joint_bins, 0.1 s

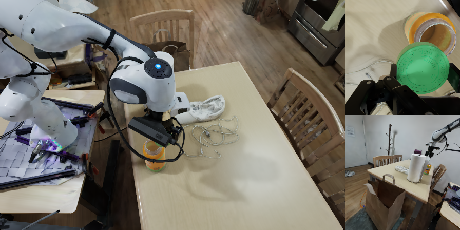R joints -5 0 -10 -125 1 125 -75, 511 -138 228, 0 0 -100, -87 50 0, 69. Camera 551 -534 938, -1 57 -82, 100 0 -1

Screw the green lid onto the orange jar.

128 125 127 124 127 129 128 83
